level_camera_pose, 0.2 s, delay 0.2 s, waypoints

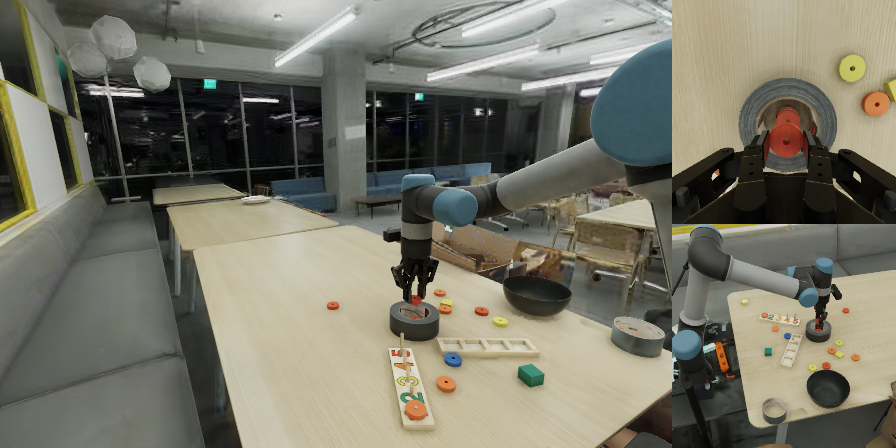R 191 378 775, 0 100 0, 90 0 44, 33. Camera 477, -1 24 97, 100 3 0
R548594444500600500590500544033

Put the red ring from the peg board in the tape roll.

R548595444500600499590500544000
